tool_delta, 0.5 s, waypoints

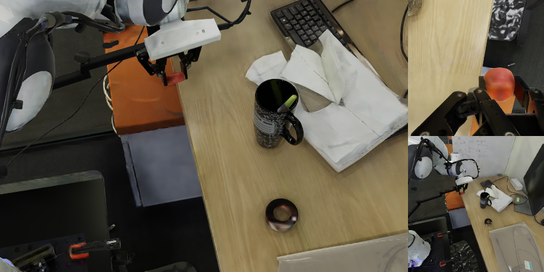R -62 875 701, 8 99 -13, -93 3 -36, 41. Camera 1011, 0 84 53, 100 0 0

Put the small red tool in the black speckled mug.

R631348402506515494461
